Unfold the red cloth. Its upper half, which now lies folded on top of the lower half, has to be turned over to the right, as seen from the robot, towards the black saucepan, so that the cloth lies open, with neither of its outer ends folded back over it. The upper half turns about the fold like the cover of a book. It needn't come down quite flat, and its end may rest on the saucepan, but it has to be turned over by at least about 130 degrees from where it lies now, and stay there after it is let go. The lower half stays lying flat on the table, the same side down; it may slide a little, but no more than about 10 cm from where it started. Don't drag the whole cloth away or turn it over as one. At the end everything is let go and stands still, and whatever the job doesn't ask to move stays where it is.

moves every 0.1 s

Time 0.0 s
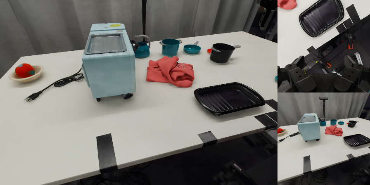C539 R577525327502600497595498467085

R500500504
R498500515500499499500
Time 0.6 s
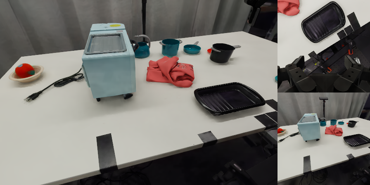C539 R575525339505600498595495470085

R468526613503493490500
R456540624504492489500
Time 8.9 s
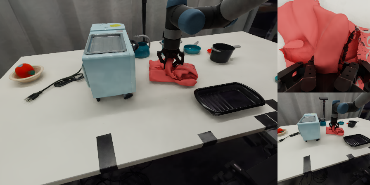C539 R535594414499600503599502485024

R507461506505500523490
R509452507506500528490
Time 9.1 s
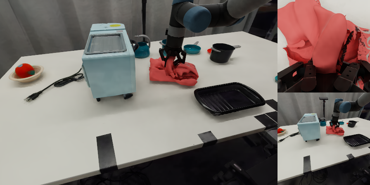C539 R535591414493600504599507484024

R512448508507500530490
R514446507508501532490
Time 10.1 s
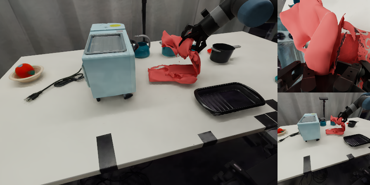C539 R547567414434573516573568489020

R532469495508501529490
R529475496507501526490
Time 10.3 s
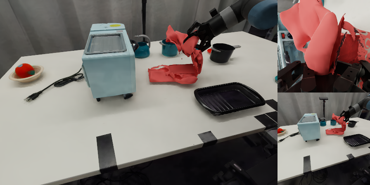C539 R552562413423561519561579492020

R526479496506501523490
R521484497505500518490
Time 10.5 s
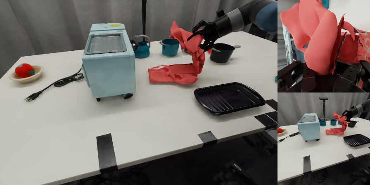C539 R555560413418553521553585493020

R520486497505500517490
R520489497505500517490
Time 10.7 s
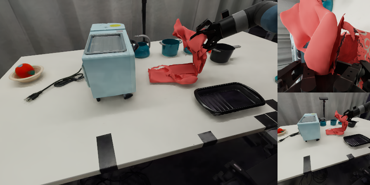C539 R557559412415548521548588494020

R521490497504500517490
R520492497504500516490
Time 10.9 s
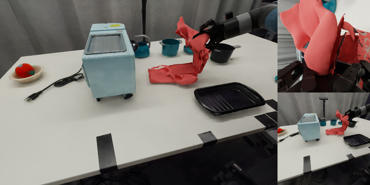C539 R560558412411540522540592496020

R520493497504501516490
R521494497504501516490
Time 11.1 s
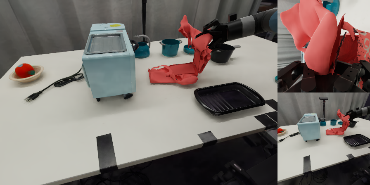C539 R562557411409534523534594498020

R521494497504501516490
R520495498504500515490
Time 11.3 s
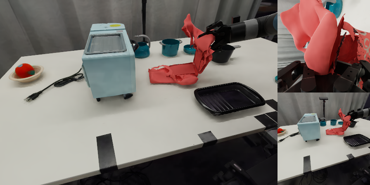C539 R565557410407527523527596499020

R519496499504500515490
R518496499504500514490
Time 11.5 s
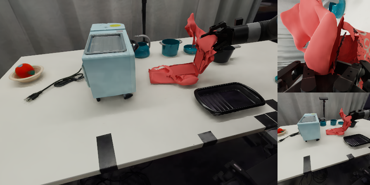C539 R567557410405521523521598500020

R516497500503501513490
R515497500503501511490
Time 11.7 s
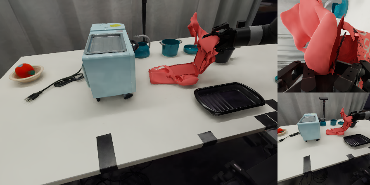C539 R569557409404515523516599501020

R514497500503501510490
R513497500503501509490
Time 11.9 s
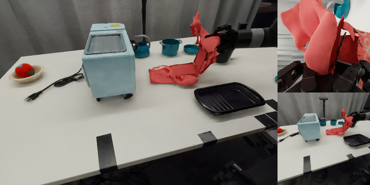C539 R570557409403510524511599502020

R511497501503500507490
R510497501502500506490
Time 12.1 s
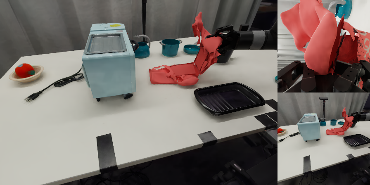C539 R572557409403507524508600503020

R509497501502500506490
R508498501502500505490
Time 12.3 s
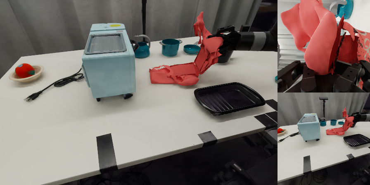C539 R573557409403504524505600503020

R507498501502500505490
R507499501502500505490
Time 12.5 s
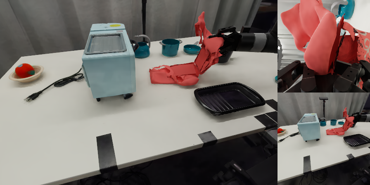C539 R573557409403503524504600504020

R506499501502500504490
R506499501502500504490
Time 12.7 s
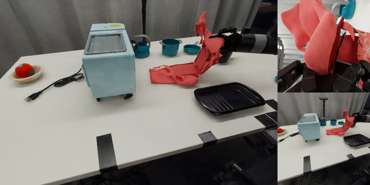C539 R574558408403500524501600504020

R506499501502500504490
R505498501502500503490
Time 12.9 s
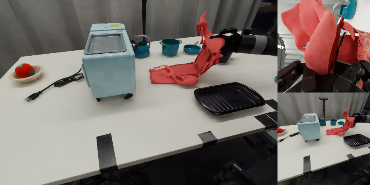C539 R575558408403498524499600505020

R505498501501500503490
R505498501501500503490
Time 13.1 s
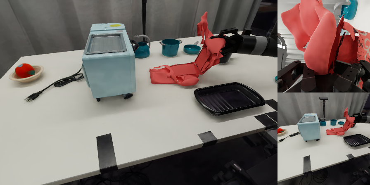C539 R575558408403497524498600505019

R505499501
R505499501501500503490
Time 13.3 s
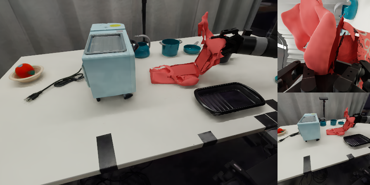C539 R576558408403495524497600505019

R505499501502500503490
R505499501502500503490
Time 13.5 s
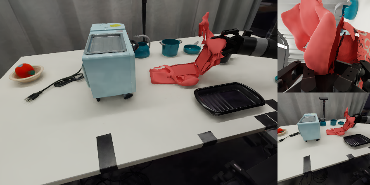C539 R576558408403494524496600505019

R505499501502500503490
R505499501502500503490
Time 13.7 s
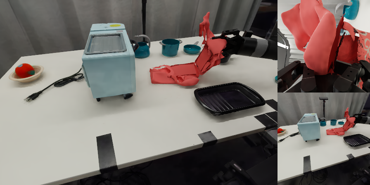C539 R577558408403493525494600506019

R504498501
R503498501
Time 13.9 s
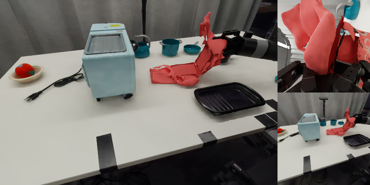C539 R577558408403492525493600506019

R502498502
R501498502
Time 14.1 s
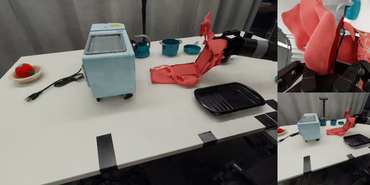C539 R577558408404491525492599506019

R501498502
R500498502
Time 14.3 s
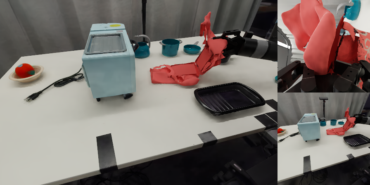C539 R578558408404491525492599507019

R500498501
hold
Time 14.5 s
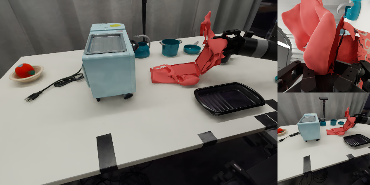C539 R578558408403491524492599507019

hold
R505503498499500497540
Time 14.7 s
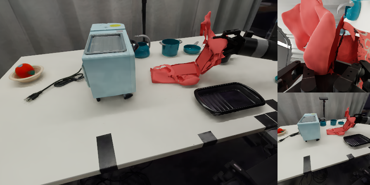C539 R578558409403491524492599507019

R510506497498500494540
R514509496498500492540
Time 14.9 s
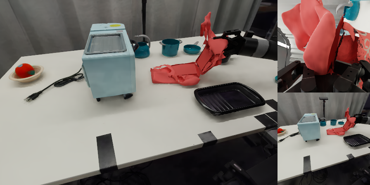C539 R579559408403493524494600507021

R518510495498500490540
R520511494498500489540
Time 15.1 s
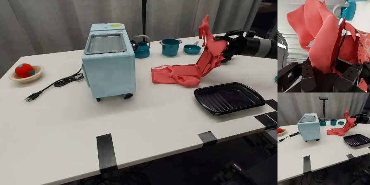C539 R581560408403497524498600506046

R519511494498500489540
R519512494497502489532
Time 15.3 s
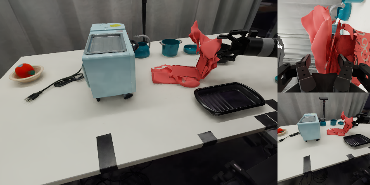C539 R583561407403501524503600505061

R519513494497504488526
R519514494497506487523
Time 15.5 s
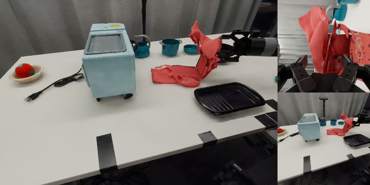C539 R585563407403506525507600504077

R519515494498507487512
R514511495498506489500
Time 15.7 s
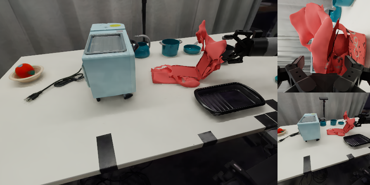C539 R588565406405512527513599503085

R514511495499506489500
R514512495499507489500
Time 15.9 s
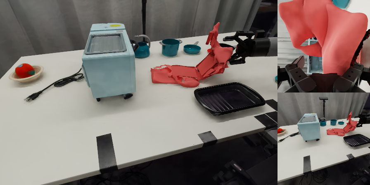C539 R589566406406515529517599502085

R515514494499508488500
R515514494499509488500
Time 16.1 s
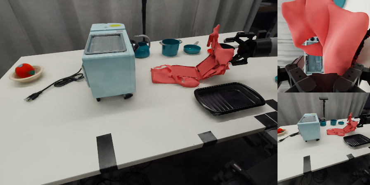C539 R591568405408521532522597501085

R515515493500510487500
R515515492500510487500
